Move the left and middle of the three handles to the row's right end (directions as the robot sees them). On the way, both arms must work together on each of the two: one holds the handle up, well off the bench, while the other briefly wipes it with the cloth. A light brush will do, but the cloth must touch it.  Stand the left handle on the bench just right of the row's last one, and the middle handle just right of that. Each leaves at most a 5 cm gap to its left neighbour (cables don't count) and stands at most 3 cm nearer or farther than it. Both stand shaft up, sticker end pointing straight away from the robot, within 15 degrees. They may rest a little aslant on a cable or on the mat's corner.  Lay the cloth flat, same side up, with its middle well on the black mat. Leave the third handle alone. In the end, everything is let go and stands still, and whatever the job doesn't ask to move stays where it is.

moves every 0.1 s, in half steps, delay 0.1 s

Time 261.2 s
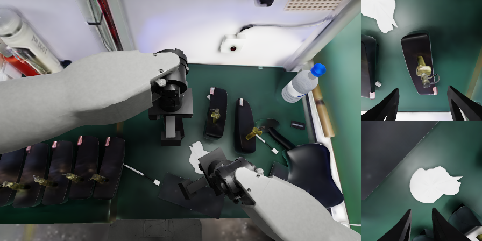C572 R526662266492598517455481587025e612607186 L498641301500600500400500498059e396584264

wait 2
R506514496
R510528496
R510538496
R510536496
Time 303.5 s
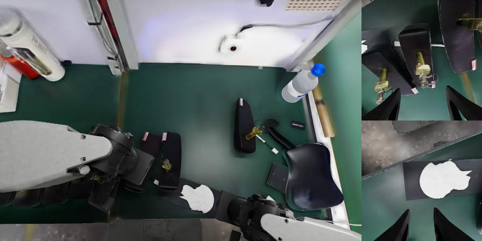C572 R534661241483598507407482533029e631571184 L474641267500600500410500543055e367579253

hold
hold
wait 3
L502520502
L502542504500502500500
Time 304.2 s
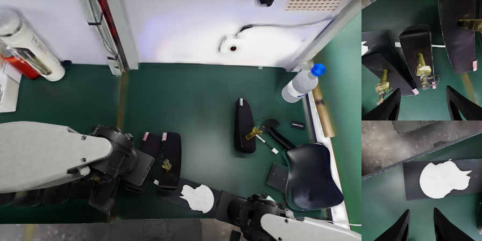C572 R534661241483598507407482533029e631571184 L474641267501600501410500544055e367580253

L500556500
L500554498e507546482
L502542498e505546480
L502536496
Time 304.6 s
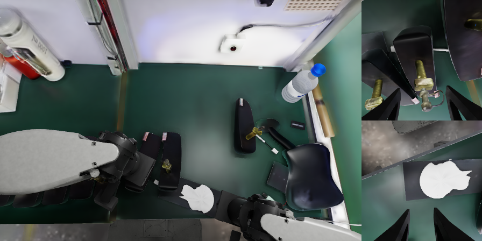C572 R534661241483598507407482533029e631571184 L474651266501600500410501544055e367585250

L500528498
L500518504
L502516504
L502516502e504522490
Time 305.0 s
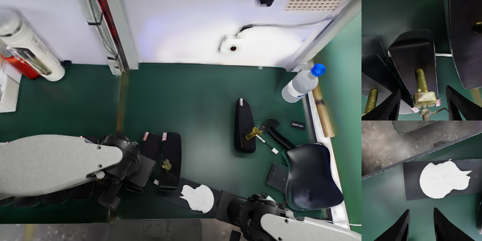C572 R534661241483598507407482533029e631571184 L474656266500600500410500544055e368589248

L502516500e504524488
L502518496
L500516500
L500508502500500500460
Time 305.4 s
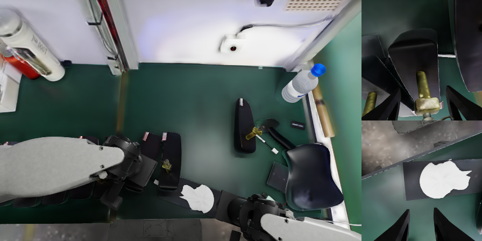C572 R534661241483598507407482533029e631571184 L474659266501600500410501544055e368592247

L500502502500500500460
L500500502500500500460
L500500502500500500475
L500500502500500500475
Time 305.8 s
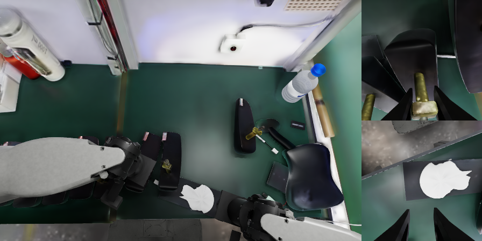C572 R534661241483598507407482533029e631571184 L474659266501600500410500544026e368592247

L500500502500500500475
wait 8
L500480500500494500490
L500462500500490500490
L496466498500478502490
L498472500502470500490
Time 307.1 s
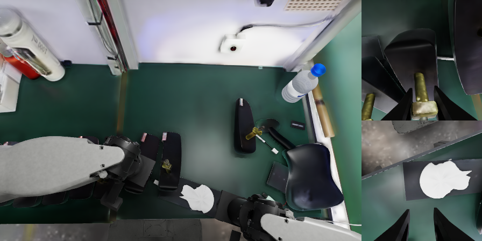C572 R534661241483598507407482533029e631571184 L474656265500600499407500538026e368592247

L496492502502468500490
L494508496500470498490
L496510492500482500490
L496510494500492500490
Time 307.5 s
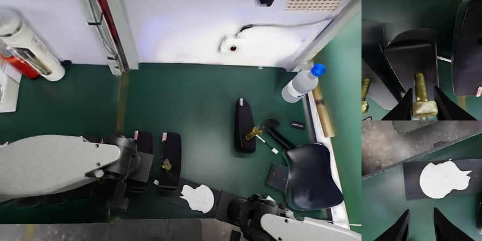C572 R534661241483598507407482533029e631571184 L473657265500600499402500519026e367593246

L500508498
L500508506
L502510502
L502510502
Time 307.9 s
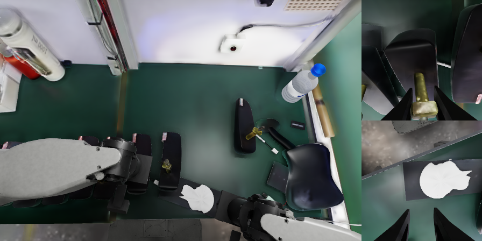C572 R534661241483598507407482533029e631571184 L472659266499600500402499518026e367594245

L502506498
L502502498
hold
hold
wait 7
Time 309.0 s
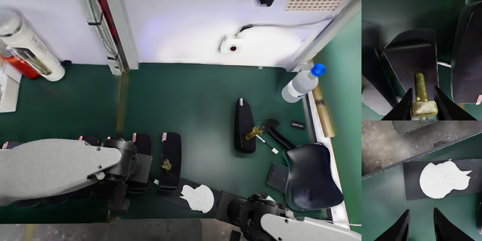C572 R534661241483598507407482533029e631571184 L473659266500600500402500518026e367595245

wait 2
L502500498500498500535
L502500498498498500535
L498500500498500500530
L496498502500500502510
L496498502
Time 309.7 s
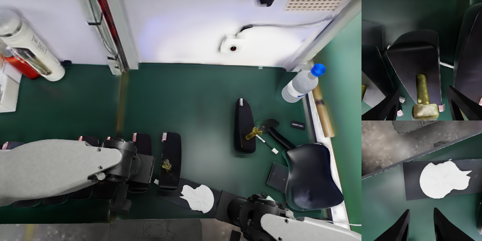C572 R534661241483598507407482533029e631571184 L473659265501600500402501517059e367595245

hold
hold
L498482502
L498464500
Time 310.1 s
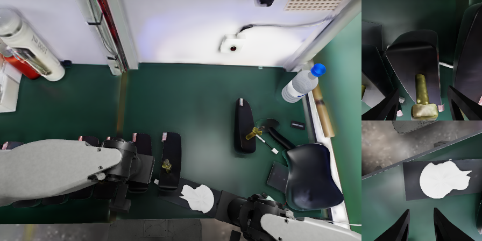C572 R534661241483598507407482533029e631571184 L473659265500600499402500517059e367594245

L500438502
L500416506
L500412508e493440532
L500418508e493432534
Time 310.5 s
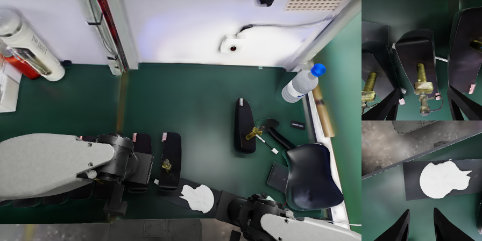C572 R534661241483598507407482533029e631571184 L473646265501600499401501517059e367589248

L498432510
L498448508
L498474502
L498494496e496478508
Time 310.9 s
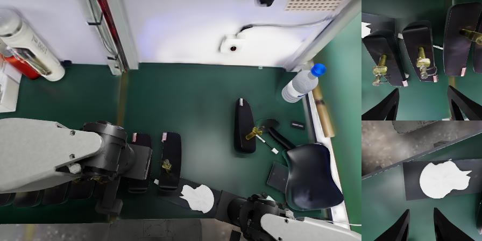C572 R534661241483598507407482533029e631571184 L474635267501600501402501517059e366581252

L498502498e498482506
L498496502
L502492506
L500496502
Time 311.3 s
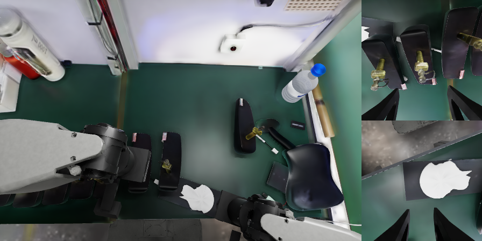C572 R534661241483598507407482533029e631571184 L473636266500600500402500517059e366579252

hold
hold
hold
hold
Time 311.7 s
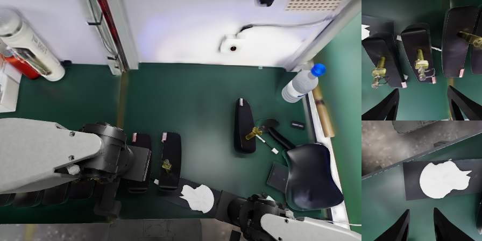C572 R534661241483598507407482533029e631571184 L473635266500600500401500517059e366579252

hold
hold
hold
hold
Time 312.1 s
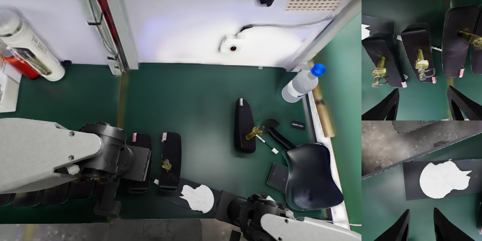C572 R534661241483598507407482533029e631571184 L473635266500600500401500517059e366579252

hold
hold
hold
hold
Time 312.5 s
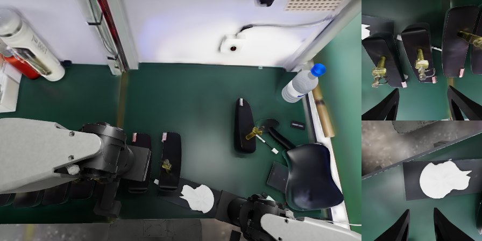C572 R534661241483598507407482533029e631571184 L473635266500600500401500517059e366579252

done
